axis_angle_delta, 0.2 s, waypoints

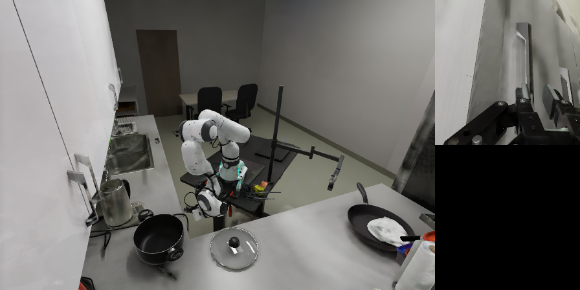R 317 -138 -56, -1 -86 -50, -57 41 -71, 22. Camera 1088 642 967, -74 -51 -45, -57 82 0

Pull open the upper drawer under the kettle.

position: -0.1 -0.9 -0.6; rotation: -0.60 -0.80 -0.05 1.5; gripper: 2.1
